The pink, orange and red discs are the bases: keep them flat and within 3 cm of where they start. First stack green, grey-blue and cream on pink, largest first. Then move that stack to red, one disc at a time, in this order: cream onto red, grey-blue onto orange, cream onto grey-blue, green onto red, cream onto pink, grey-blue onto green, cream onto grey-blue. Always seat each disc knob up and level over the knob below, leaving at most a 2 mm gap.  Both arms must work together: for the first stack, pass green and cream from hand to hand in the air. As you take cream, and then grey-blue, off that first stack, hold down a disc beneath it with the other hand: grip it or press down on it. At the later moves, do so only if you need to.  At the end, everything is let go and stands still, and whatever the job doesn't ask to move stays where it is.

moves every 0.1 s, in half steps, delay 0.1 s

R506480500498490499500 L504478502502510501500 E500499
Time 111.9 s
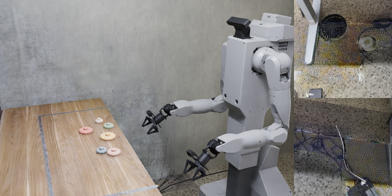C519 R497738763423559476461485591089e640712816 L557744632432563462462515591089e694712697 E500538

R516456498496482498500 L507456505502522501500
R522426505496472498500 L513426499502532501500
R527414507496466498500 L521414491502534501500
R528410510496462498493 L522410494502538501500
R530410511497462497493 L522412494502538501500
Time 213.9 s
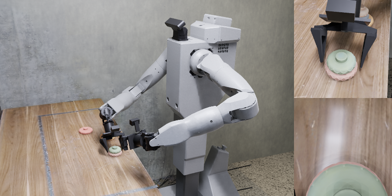C519 R459712645529575440410500456085e479684779 L478679617446534577582500557089e610629588 E500538

R499504502500502500460
R499502502500500500460
R499502502500500500460
R499502502500500500460
R499500502500500500460
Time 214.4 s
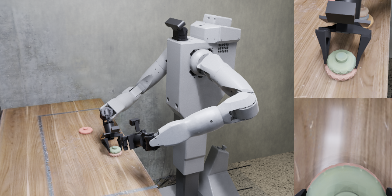C519 R459713645528575440410499457066e480684779 L478679617446534577582500557089e610629588 E500538

R499482502
R498464504
R489450515
R479438524
R458452543
R444470556
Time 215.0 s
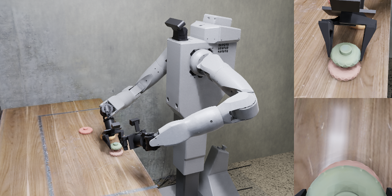C519 R459707648529575441410501456066e478683782 L478679617446534577582500557089e610629588 E500538

R446488562
R448494563
R452490562
R454486559
R452488562
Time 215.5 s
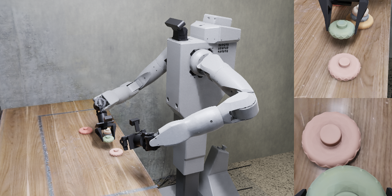C519 R447704662529575441410500457066e474680793 L478679617446534577582500557089e610629588 E500538

R450490561
R453488560
R451488560
R450490561
R451490560
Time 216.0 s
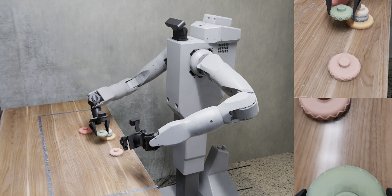C519 R437703677529575441410500456066e472676803 L478679617446534577582500557089e610629588 E500538

R450490561
R449490563
R450488561
R448488563
R448488563
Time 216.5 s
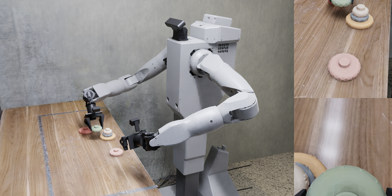C519 R427702691529575441410500456066e471673812 L478679617446534577582500557089e610629588 E500538

R448486561
R448484561
R448484561
R449484559
R446484560
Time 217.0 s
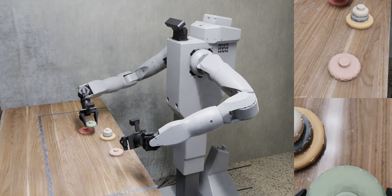C519 R416701705529575441410500456066e470669819 L478679617446534577582500557089e610629588 E500538

R449484559e497488518
R454486552e498488514
R468490534
R478504527
R480508522
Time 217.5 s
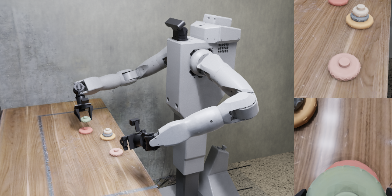C519 R406699717528575440410500457066e470666823 L478679617446534577582500557089e610629588 E500538

R481508520
R486504513
R494504504
R499506497
R501508492
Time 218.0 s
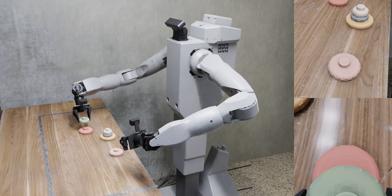C519 R404702720529575440410500457066e470666824 L478679617446534577582500557089e610629588 E500538

R501510492
R499510491e497496501
R501508492e496494500
hold
R493490497
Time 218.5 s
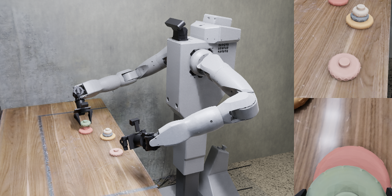C519 R406707719530575441410501456066e470667823 L478679617446534577582500557089e610629588 E500538

R491486496
R493486497
R493486497
R493486497
R494490498
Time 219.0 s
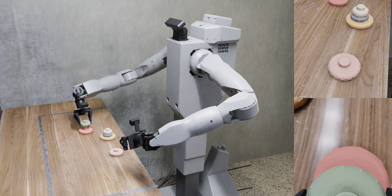C519 R405706719530575441410501456066e470667823 L478679617446534577582500557089e610629588 E500538

R496494498
hold
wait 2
R505510489
R511518479
R513522475
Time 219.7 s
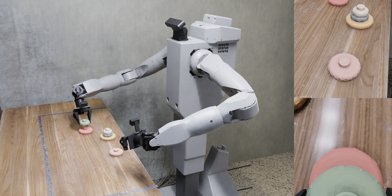C519 R404705718528575440410500457066e469666823 L478679617446534577582500557089e610629588 E500538

R516524472
R511524483
R505524493
R502524501
R502524501
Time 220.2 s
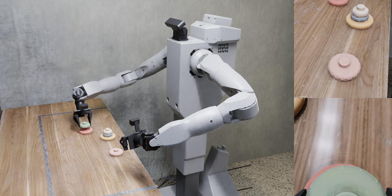C519 R405707713528574439410499457066e469668820 L478679617446534577582500557089e610629588 E500538

R504524502
R506522502
R506516500501500498519
R504512500501500498519
R504510500500500500518
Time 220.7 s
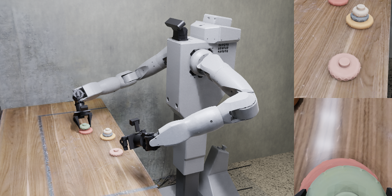C519 R405710714528574439410499457073e470668820 L478679617446534577582500557089e610629588 E500538

R504508500
R504510502
R504508502
R502504501
R500478506
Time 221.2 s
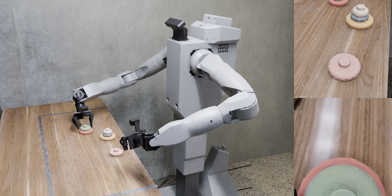C519 R405711714528574439410499457083e470668820 L478679617446534577582500557089e610629588 E500538

R497456512
R519440506
R537432500
R557448487500500500494
R567470480500500500494
R572488478
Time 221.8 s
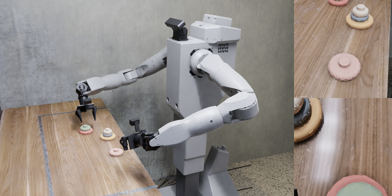C519 R413698713527575439409499458079e471667825 L478679617446534577582500557089e610629588 E500538

R553500488
R549494486500498500495
R555488484500500500495
R564484482
R552490485
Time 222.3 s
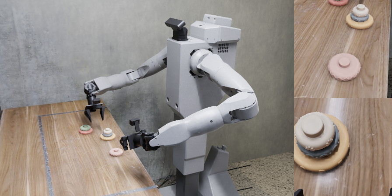C519 R427696708528575440410499457072e474669828 L478679617446534577582500557089e610629588 E500538

R539500486
R533502484
R533506484
R530506486
R524506489
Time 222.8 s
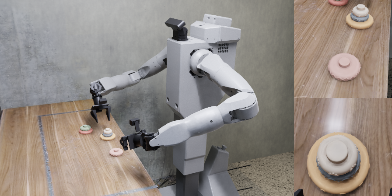C519 R436696704528574439410499457072e476671829 L478679617446534577582500557089e610629588 E500538

R515510491
R508514492
R506516492
R506516492
R505516493
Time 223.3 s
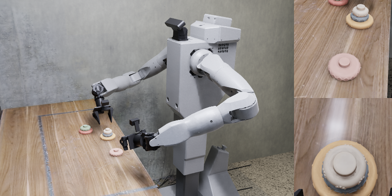C519 R439697702529574439410499457072e477672828 L478679617446534577582500557089e610629588 E500538

R502514494
R501510498e507512494
R501506498e505510493
R503504499
hold
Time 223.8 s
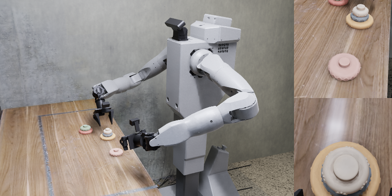C519 R440700701528574439410499457072e478674827 L478679617446534577582500557089e610629588 E500538

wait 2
R505512489
R509526478
R515532469
R520538467
R516532472
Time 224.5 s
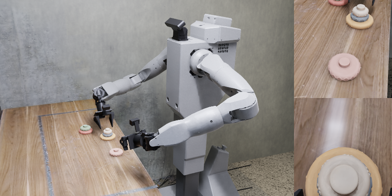C519 R441704697528574439410499457072e478676824 L478679617446534577582500557089e610629588 E500538

R509524478
R505514487
R503510493
R501506498500500500460
R501506498500500500460
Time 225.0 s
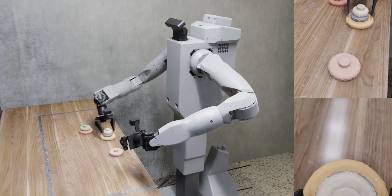C519 R443708694529574439410500457065e479678821 L478679617446534577582500557089e610629588 E500538

R501504498500500500460
R501504498502500501460
R501504498502500501460
R501502498500500500460
R502482501
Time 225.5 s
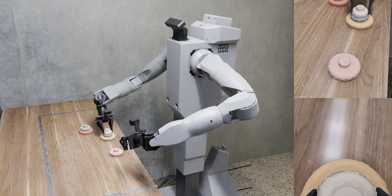C519 R443708694529574440410500456049e479678821 L478679617446534577582500557089e610629588 E500538

R499462502
R501450492
R507442479
R511452453
R518470432
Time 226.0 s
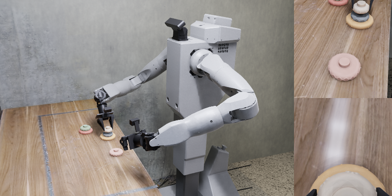C519 R444703692529575441409501458049e478678819 L478679617446534577582500557089e610629588 E500538

R526484422
R531492422
R520492426
R518488427
R519486423
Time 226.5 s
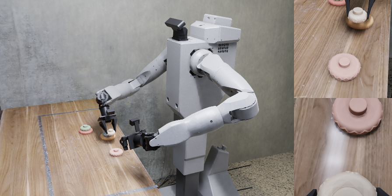C519 R451701675530575440410501457049e476680805 L478679617446534577582500557089e610629588 E500538

R524488423
R522492427
R514492452
R509498463
R508502466
